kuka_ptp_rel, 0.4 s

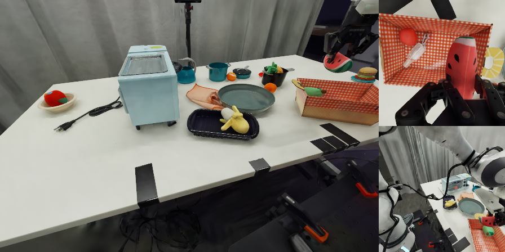R joints -23 5 -12 -126 2 131 1, 440 -310 192, -1 1 -100, 61 79 0, 40. Camera 140 393 375, 72 -31 -62, -42 -91 -3

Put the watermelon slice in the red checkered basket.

PTP_REL {A1 -1.78, A2 -0.32, A3 -1.57, A4 -1.91, A5 -0.12, A6 1.72, A7 -3.89}
GRIP(0.5)
